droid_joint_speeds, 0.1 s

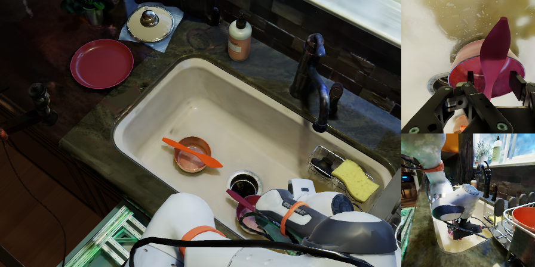R joints -76 50 37 -146 -43 164 -89, 341 -38 -151, -4 45 -89, -100 3 6, 50. Camera -112 -182 1098, 38 32 -87, 65 -76 0

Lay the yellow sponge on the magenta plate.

[0.07, -0.85, 0.22, -0.41, 0.00, 0.19, 0.45, 0.00]
